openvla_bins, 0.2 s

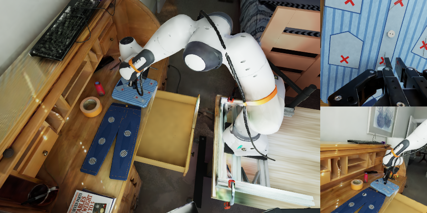R -159 -128 1169, 0 54 84, -17 83 -53, 15. Camera 1109, 0 -53 -85

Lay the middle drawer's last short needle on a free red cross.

144 142 117 127 118 114 43
